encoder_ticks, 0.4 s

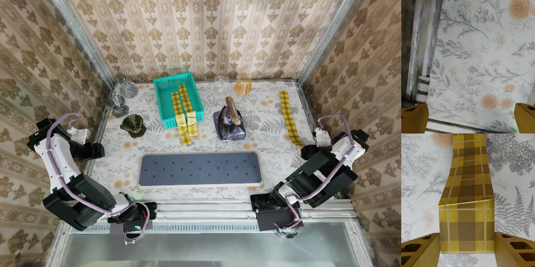R joints -61 76 49 -54 -20 -52, 174 -481 85, 37 4 -93, -8 -99 -8, 44. L joints 35 75 68 -72 6 28, 203 444 157, 19 3 -98, 18 -98 1, 70. Camera -124 1 852, 50 -1 -87, -7 -100 -3
1357,2915,2611,1437,1816,1461,44,2449,2907,2824,1224,2113,2365,70

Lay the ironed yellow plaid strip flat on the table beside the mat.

1300,2911,2531,1484,1889,1372,0,2449,2907,2824,1224,2113,2365,71
